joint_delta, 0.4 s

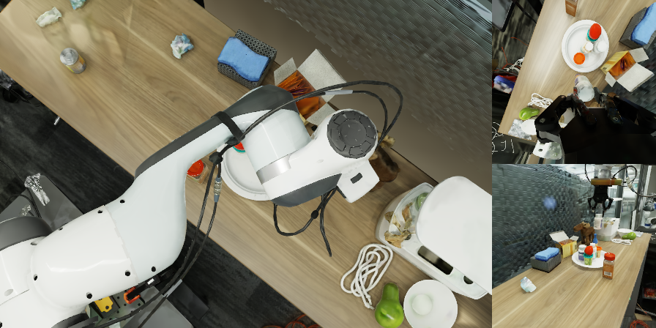R joints -5 25 -12 -82 6 108 34, 667 -174 228, 3 2 -100, 79 61 4, 39. Camera 451 -186 1212, 11 11 -99, 72 -69 0

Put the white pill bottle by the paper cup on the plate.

R557547520525481509582461
